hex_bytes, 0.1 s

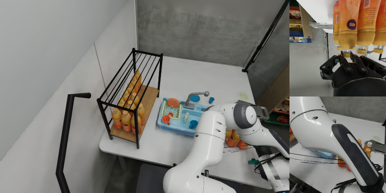R 699 943 509, 8 12 99, -100 -1 8, 31. Camera 1152, 0 76 65, 100 0 0

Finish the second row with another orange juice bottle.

81C801809800800800FFF
